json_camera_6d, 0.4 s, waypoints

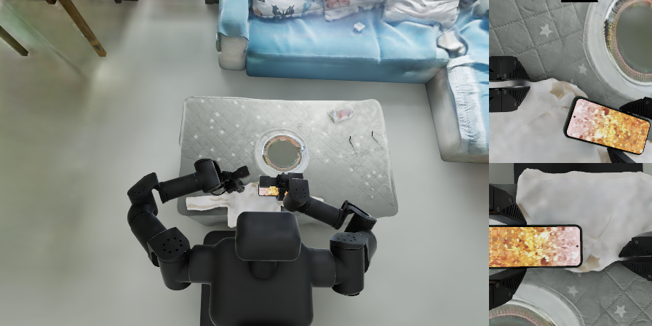R 171 136 1309, -8 31 95, 1 -95 31, 67. L -16 123 1338, 31 19 93, 34 89 -30, 9. Camera 1335, 1 -31 -95
{"right": {"position": [0.171, 0.136, 1.309], "rotation": [-0.997, -0.037, -0.068, 0.014, -0.950, 0.313], "gripper": 0.067}, "left": {"position": [-0.016, 0.123, 1.338], "rotation": [0.888, -0.406, -0.216, 0.337, 0.894, -0.296], "gripper": 0.009}}

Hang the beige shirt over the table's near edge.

{"right": {"position": [0.167, 0.177, 1.300], "rotation": [-0.997, -0.036, -0.072, 0.012, -0.950, 0.312], "gripper": 0.026}, "left": {"position": [-0.016, 0.160, 1.323], "rotation": [0.882, -0.417, -0.219, 0.349, 0.891, -0.289], "gripper": 0.000}}
